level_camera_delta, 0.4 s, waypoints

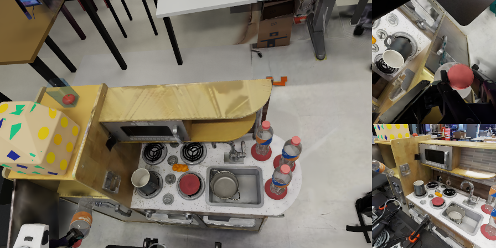R -502 771 73, -2 94 34, -77 20 -60, 32. Camera 1141, -17 85 50, 98 19 0

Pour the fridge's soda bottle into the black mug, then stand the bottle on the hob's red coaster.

R528473468474531515468
